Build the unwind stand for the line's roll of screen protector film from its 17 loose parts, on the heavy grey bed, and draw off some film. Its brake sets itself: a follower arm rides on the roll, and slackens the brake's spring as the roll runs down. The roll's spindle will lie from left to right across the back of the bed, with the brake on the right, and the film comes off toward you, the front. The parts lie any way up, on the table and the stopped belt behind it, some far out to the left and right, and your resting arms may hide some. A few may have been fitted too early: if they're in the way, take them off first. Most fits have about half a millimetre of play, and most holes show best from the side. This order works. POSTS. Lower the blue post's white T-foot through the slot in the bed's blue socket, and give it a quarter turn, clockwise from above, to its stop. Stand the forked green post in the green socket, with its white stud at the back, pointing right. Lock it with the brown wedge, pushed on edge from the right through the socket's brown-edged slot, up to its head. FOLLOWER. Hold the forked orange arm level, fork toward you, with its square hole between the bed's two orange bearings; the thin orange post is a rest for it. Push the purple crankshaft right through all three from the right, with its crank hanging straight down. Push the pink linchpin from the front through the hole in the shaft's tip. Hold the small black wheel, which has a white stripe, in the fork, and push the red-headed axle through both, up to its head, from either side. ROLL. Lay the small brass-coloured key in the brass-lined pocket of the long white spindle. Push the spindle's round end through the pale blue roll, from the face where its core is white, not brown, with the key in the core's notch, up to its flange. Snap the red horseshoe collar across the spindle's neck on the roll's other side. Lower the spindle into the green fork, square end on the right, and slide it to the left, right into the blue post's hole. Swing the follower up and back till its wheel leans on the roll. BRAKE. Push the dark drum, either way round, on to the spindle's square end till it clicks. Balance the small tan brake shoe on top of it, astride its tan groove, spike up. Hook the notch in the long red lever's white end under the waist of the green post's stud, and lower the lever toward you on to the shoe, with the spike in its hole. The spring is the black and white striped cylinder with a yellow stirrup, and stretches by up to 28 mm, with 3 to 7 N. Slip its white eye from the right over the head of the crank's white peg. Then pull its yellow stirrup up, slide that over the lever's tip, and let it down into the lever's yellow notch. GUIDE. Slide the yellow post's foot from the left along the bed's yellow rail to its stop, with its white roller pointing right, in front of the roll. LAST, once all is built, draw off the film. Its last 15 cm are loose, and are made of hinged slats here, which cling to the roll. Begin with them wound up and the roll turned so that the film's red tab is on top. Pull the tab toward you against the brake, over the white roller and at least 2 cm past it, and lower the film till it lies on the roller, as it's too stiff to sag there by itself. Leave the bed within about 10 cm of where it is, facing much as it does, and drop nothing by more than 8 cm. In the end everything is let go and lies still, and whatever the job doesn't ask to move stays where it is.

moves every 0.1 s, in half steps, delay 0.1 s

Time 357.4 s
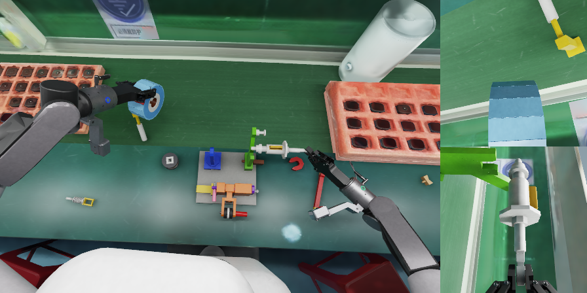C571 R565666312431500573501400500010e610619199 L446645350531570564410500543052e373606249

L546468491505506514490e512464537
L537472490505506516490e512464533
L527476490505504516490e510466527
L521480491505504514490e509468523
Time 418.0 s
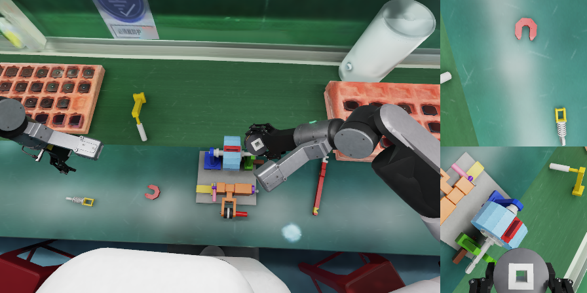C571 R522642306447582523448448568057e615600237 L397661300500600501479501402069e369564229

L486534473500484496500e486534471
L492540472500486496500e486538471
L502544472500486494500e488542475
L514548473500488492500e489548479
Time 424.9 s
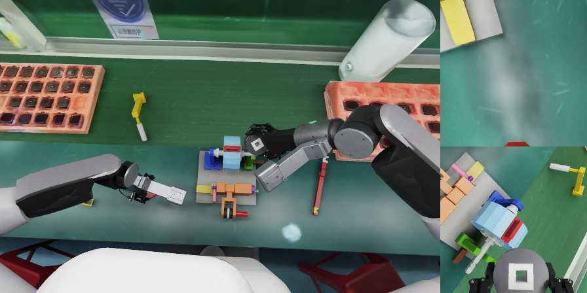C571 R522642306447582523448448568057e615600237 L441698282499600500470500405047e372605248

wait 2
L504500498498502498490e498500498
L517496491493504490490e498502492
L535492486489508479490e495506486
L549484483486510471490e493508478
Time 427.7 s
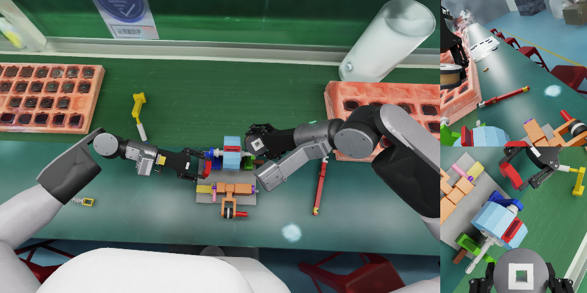C571 R522642306447582523448448568057e615600237 L492665296596526487476542412047e382630242

L537506548495482456490e566566496
L522508529496486474490e542540495
L509506511497494490490e518516495
hold
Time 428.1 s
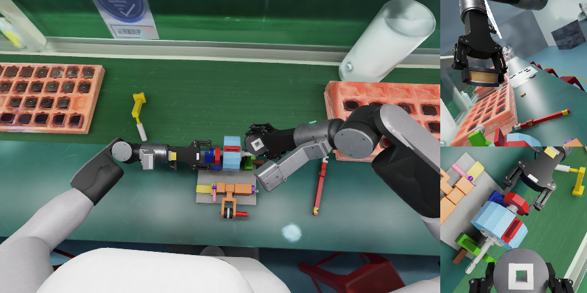C571 R522642306447582523448448568057e615600237 L499666304600501497497544410047e393642242

hold
hold
hold
L504500502
L506502502
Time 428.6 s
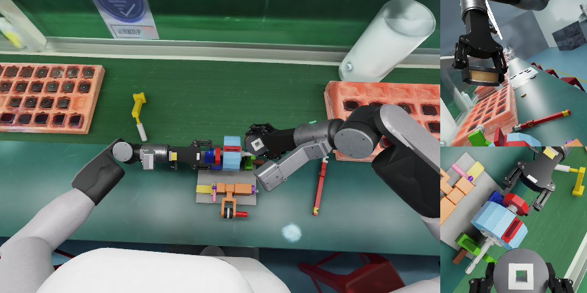C571 R522642306447582523448448568057e615600237 L499666304600500497497544410047e393642242

L506502502
L506502500
L508504500
L506504500
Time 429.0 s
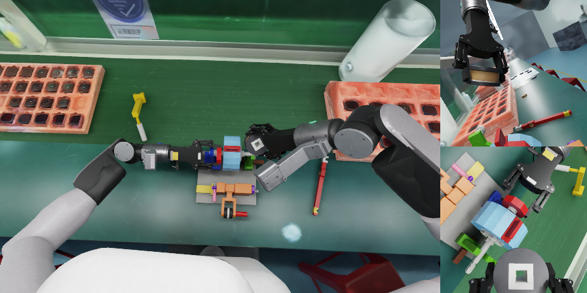C571 R522642306447582523448448568057e615600237 L500666304600500497498544410047e394643242

L504506502
L504508502
L504510502
L502510502
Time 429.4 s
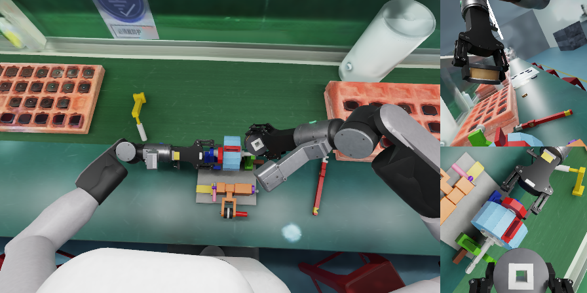C571 R522642306447582523448448568057e615600237 L501667305600500497498544410047e395643242

L502510504
L502510502
L502510502
L500508502
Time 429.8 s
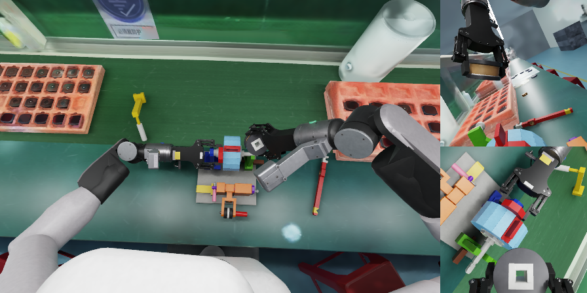C571 R522642306447582523448448568057e615600237 L501669306600500498498544410047e396644243

L500506502
L500508502
L502510502
L502508502
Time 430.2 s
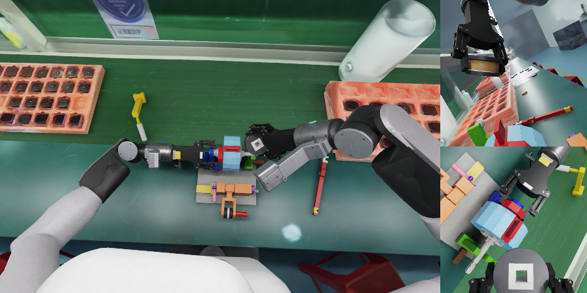C571 R522642306447582523448448568057e615600237 L501670306600500497498544410047e397644244

L502508502
L500508502
L500510502
L500510504
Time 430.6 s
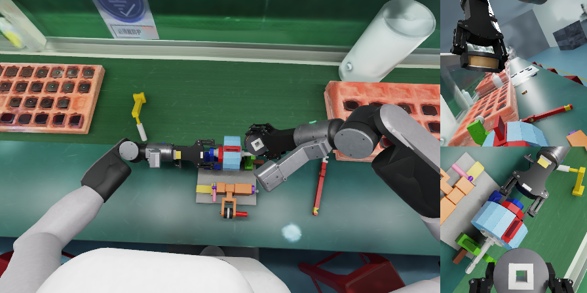C571 R522642306447582523448448568057e615600237 L501672307600500497498544410047e398645244

L502508502
L502506502
L502508502
L500508502
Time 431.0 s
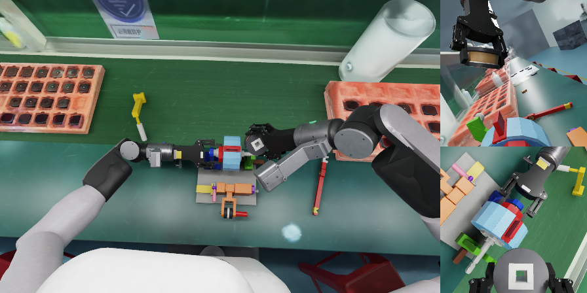C571 R522642306447582523448448568057e615600237 L501673308600500497498544410047e399645245

L500508502
L500508504
L502508504
L502508504
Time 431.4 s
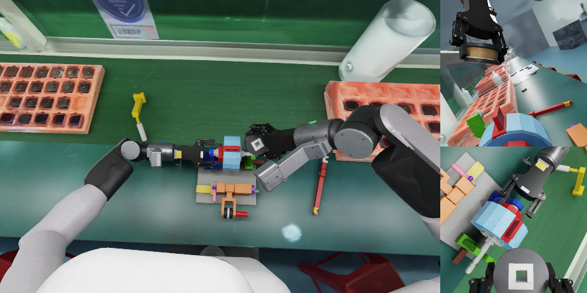C571 R522642306447582523448448568057e615600237 L501675308600500497498544410047e400646246

L502508502
L500508502
L500508504
L500508504
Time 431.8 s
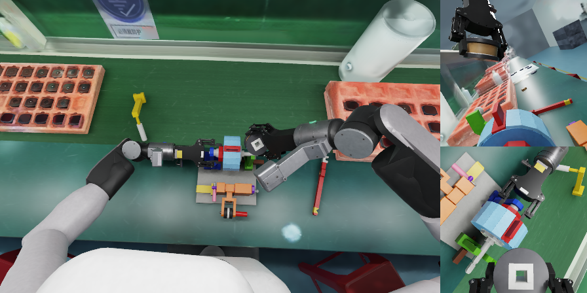C571 R522642306447582523448448568057e615600237 L501676309600500497498544410047e401646246

L502508504
L500510504
L500510504
L500510504
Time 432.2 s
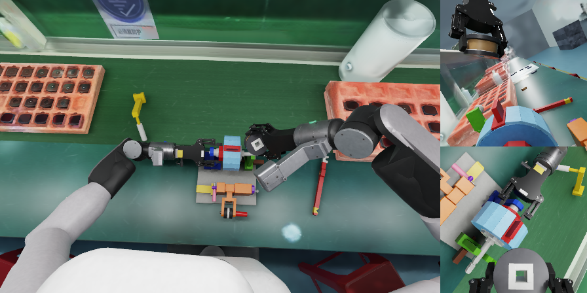C571 R522642306447582523448448568057e615600237 L501677310600500497498544410047e403646247

L500508502
L500506502
L500506502
L502504502
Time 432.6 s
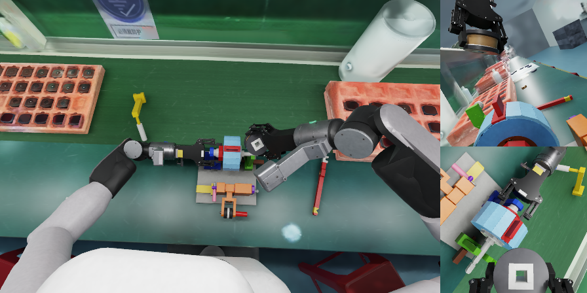C571 R522642306447582523448448568057e615600237 L501679310600500497498544410047e404647248

L500506502
L500506502
L500506500
L500506500
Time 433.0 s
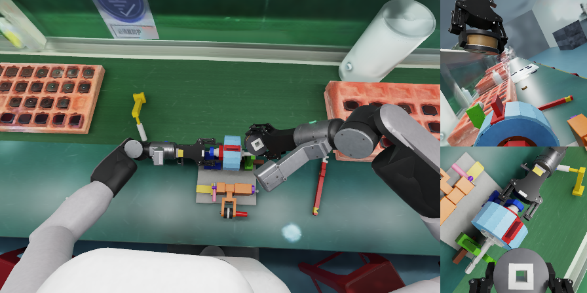C571 R522642306447582523448448568057e615600237 L502679311600499497498544410047e404647248

L498506500
L498506500
L500506500
L500506500
L498506500
L498506500
L500506500500500502524
L500506500500500502524
L500506500498500502518
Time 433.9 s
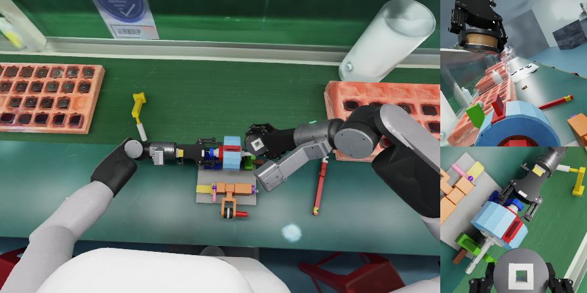C571 R522642306447582523448448568057e615600237 L501679311600500497498544410059e404647248

hold
hold
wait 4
L488496501
L476492501
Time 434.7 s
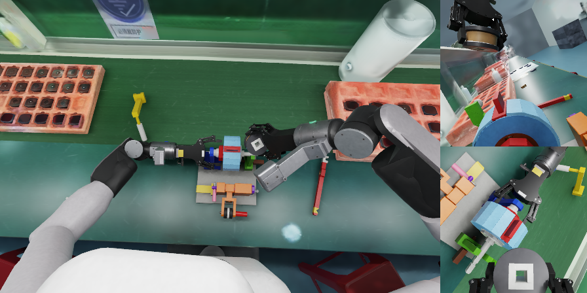C571 R522642306447582523448448568057e615600237 L501680311600500497497544410069e404647248

L470492502
L470492502502500498500
L474492502
L476496501
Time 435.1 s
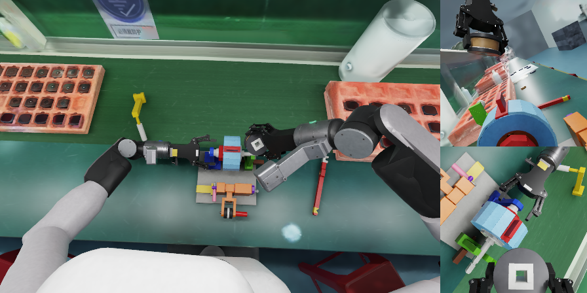C571 R522642306447582523448448568057e615600237 L496678311600499497497544410069e401645248

L478494501
L474462502
L470432502
L478448501
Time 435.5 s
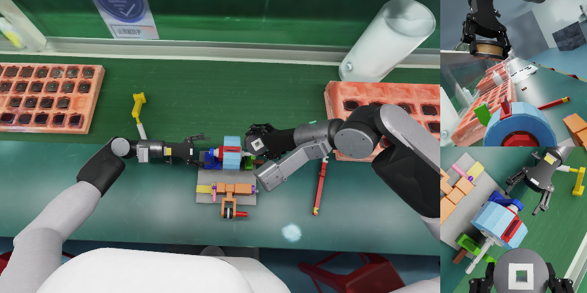C571 R522642306447582523448448568057e615600237 L492673311600499497497543410069e398643247

L492482498
hold
hold
hold
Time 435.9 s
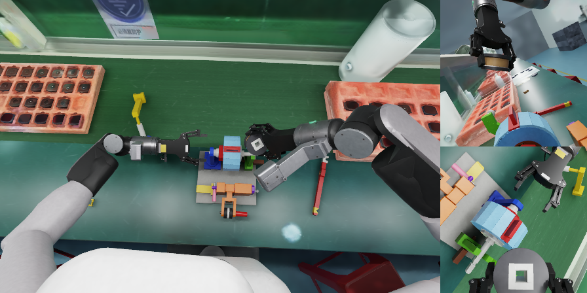C571 R522642306447582523448448568057e615600237 L490669311600499497497544410069e394641246

R498502498498502500490e500500500
R496504496494504504490e500504500
R490506493485508513490e500508498
R485510491477514519490e498514498
R483512491469518522490e498518498
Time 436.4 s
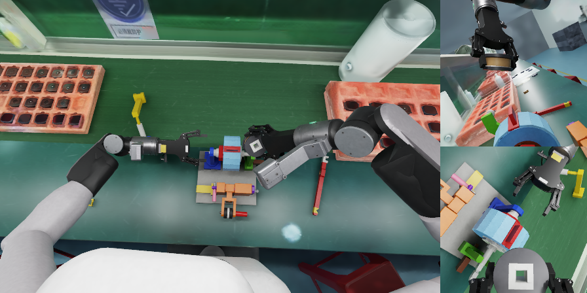C571 R521643305443580519454450574057e615601236 L490669311600499497497544410069e394641246

R481514487462520526490e496522498
R481514491458524531490e496526494
R484514493452528533490e495530490
R486514495446532535490e495534488
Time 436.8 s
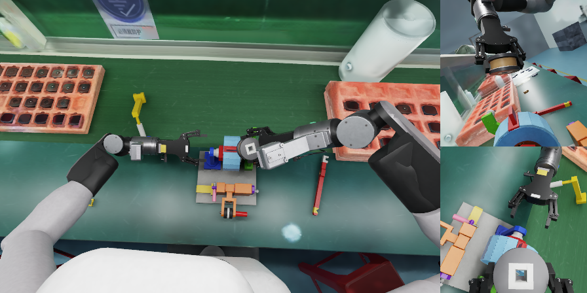C571 R517645303430571507476467591057e614605235 L490669311600499497497544410069e394641246

R490514499442534538490e495534484
R498516504438536538490e495536480
R507520510434538538490e493536476
R513522513432540540490e492536472
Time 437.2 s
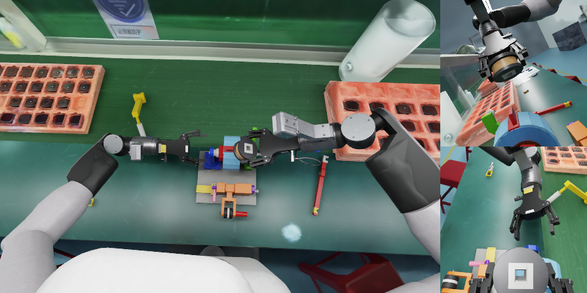C571 R515646302414551501504505600057e613612232 L490669311600499497497544410069e394641246

R523526517432540540490e494534466
R533530518432540538490e494532464
R543534519432540538490e492530460
R553538519434538538490e491528458
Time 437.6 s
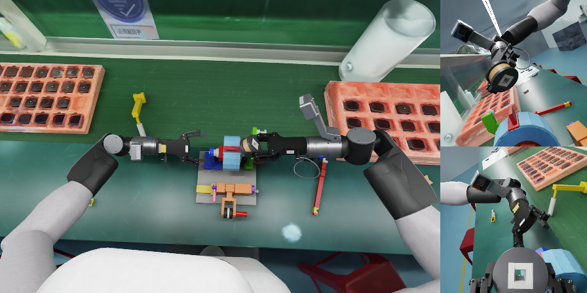C571 R520649306404525509522554581057e612618226 L490669311600499497497544410069e394641246

R561544518438538536490e491524458
R567546516442536534490e493520456
R571546510446534533490e493516456
R570546506452532531490e493512458
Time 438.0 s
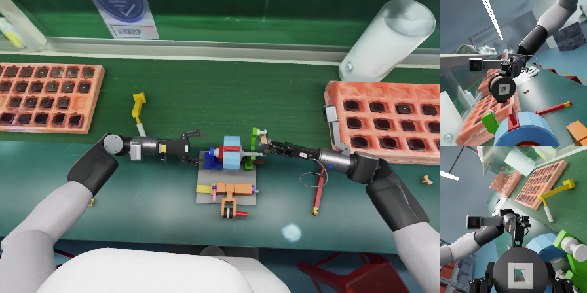C571 R532656310404507527519587545057e610623219 L490669311600499497497544410069e394641246

R570546500458530527490e494510460
R566542498463526524490e494508464
R560536494469522522490e494504470
R550530495475518518490e497502476
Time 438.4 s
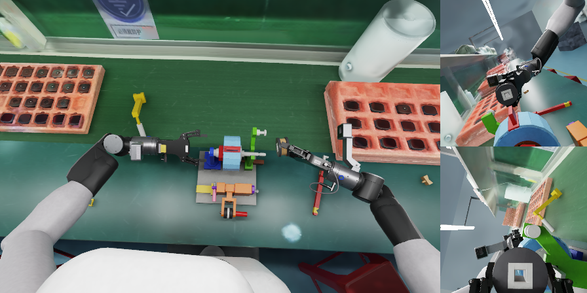C571 R545663311411499545507599515057e609624212 L490669311600499497497544410069e394641246

R538524496483514511490e497502482
R522514497490508507490e497502488
R508506498496504504490e500500494
hold
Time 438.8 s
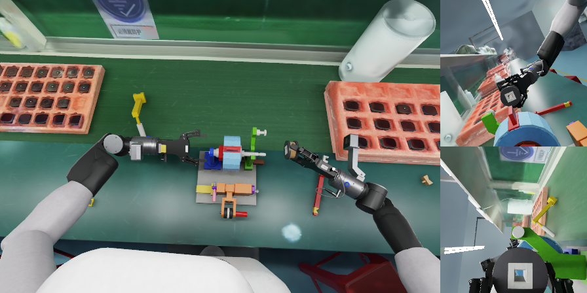C571 R552666310415498552500600505057e609625209 L490669311600499497497544410069e394641246

hold
hold
hold
R490516501e496508504
R466552502e485528515
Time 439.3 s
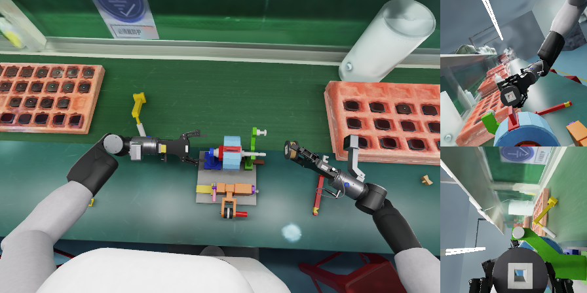C571 R552667310415497553500600504057e608625209 L490669311600499497497544410069e394641246

R438576502e476544526
R440560502e477538523
R468524502e489518513
R492502504
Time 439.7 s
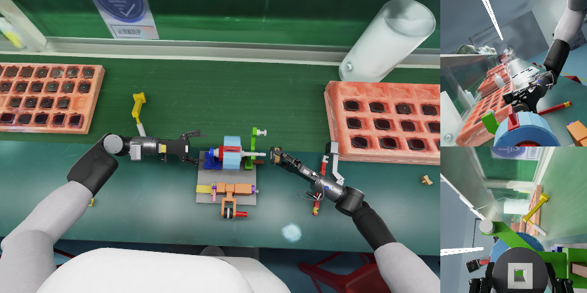C571 R542679310415498553499600504057e605631212 L490669311600499497497544410069e394641246

R498498504
hold
hold
L506492506497496514500
L513484513494494530500
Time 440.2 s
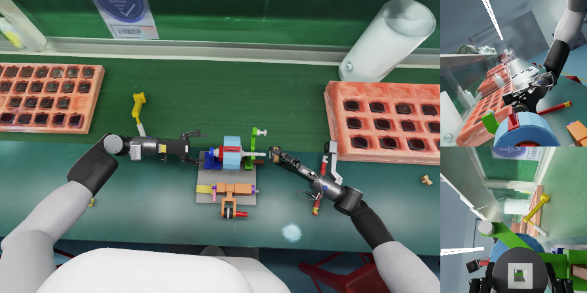C571 R542679310415497553499600504057e605631213 L490669311600502498497543410069e393640246

L515470513496496534500
L515468513496496534500
L515470511496496534500
L517470511496496536500
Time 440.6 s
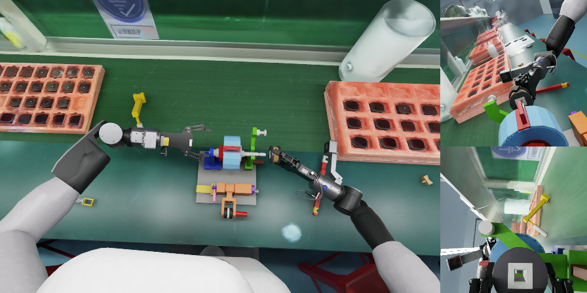C571 R542679310415497553499600504057e605631213 L493666315596526502491537407069e387634247

L519470511496496536500
L519468513496496534500
L517470511496496534500
L519468513496496534500
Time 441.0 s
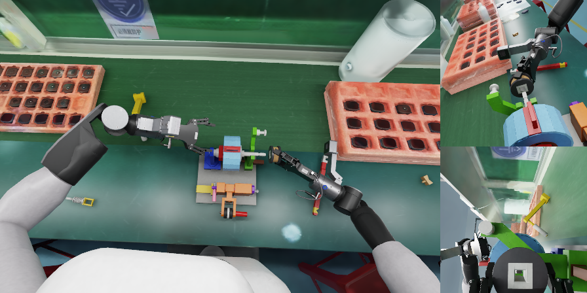C571 R542679310415497553499600504057e605631213 L495662317586551504487529405069e386629253

L523468513494496534500
L523466513494496534500
L523466513496496534500
L521468515496496534500
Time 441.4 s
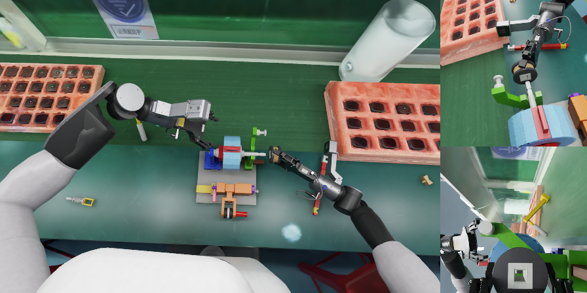C571 R542679310415497553499600504057e605631213 L498658320569572504485519403069e391622264

L521470515496496536500e545428577
L521470517494496536500e551412577
L519468517494496536500
L517470517496496536500
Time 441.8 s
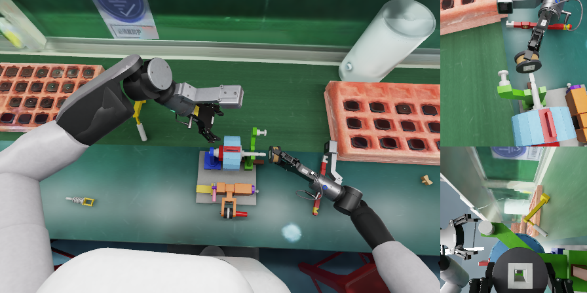C571 R542679310415497553499600504057e605631213 L501653322548587502486510402069e401610279

L517472517496496536500
L517472517494496538500e581386547
L513480513497498522500e552418527
L503488512505498510500
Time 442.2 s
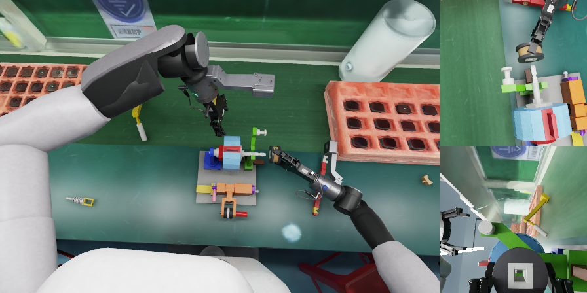C571 R542679310415497553499600504057e605631213 L504648325527596499487502401069e414594288

L496500504
hold
hold
hold
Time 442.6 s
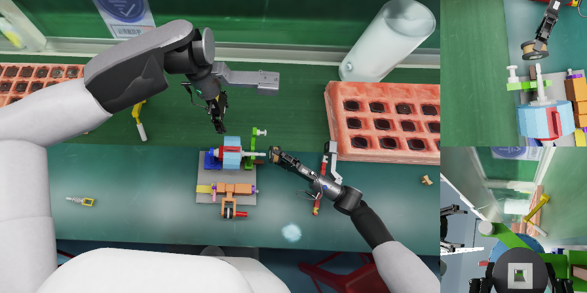C571 R542679310415497553499600504057e605631213 L504647326524597500488503401069e416590289

hold
R498500498
R494502498498502500490
R494502498
R494500496
R492498498
R490498501
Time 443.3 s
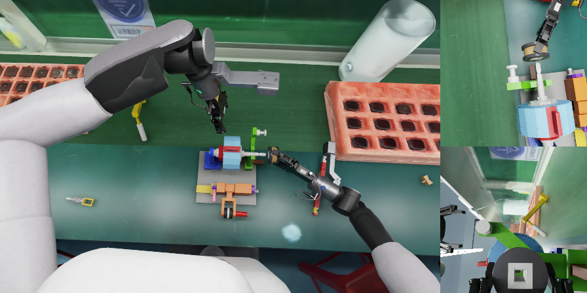C571 R541680310416498553500600503058e605632212 L504647326524597500488503401069e416590289

R492498500
R494498500
R492498500
R492498500
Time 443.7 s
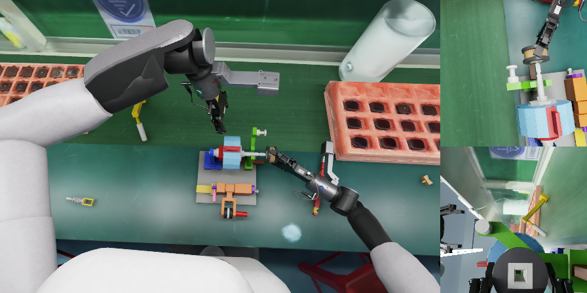C571 R539679310416498553500600503058e604632212 L504647326524597500488503401069e416590289

R494498498
R494500498
R492500498
R494500498
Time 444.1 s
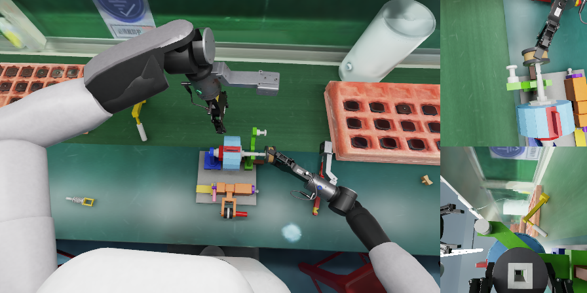C571 R538679310416498554500600504058e604632212 L504647326524597500488503401069e416590289

R494498498
R492500498
R490500499
R490500499
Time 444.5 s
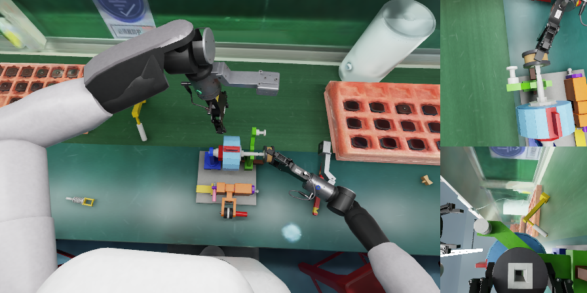C571 R537679310416498554500600504058e604633212 L504647326524597500488503401069e416590289

R492500498
R494500498
R492500498
R490500499
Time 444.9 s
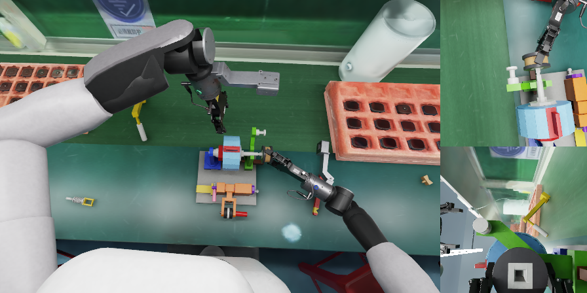C571 R535679311416498554500600504058e603633212 L504647326524597500488503401069e416590289

R490500499
R494500498
R494500498
R492500498
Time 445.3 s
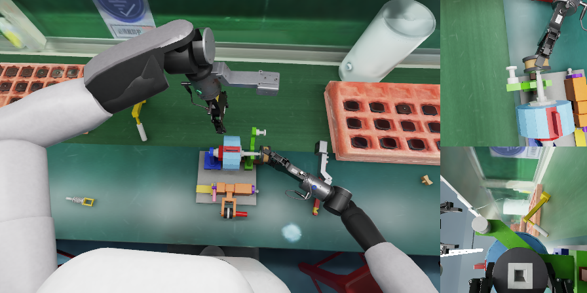C571 R534679311416498554500600504058e603633212 L504647326524597500488503401069e416590289

R490500499
R488500499
R492500498
R492500498
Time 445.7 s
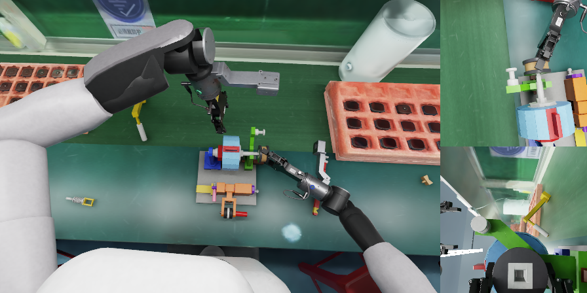C571 R532679311416498554500600504058e603634211 L504647326524597500488503401069e416590289

R492500498
R490500499
R490500499
R492500498
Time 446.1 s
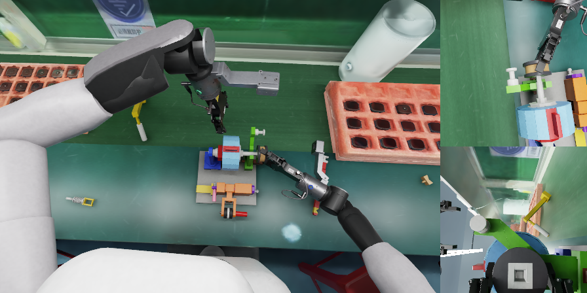C571 R531679311416498554500600504058e602634211 L504647326524597500488503401069e416590289

R492500498
R490500499
R492500498
R494500498
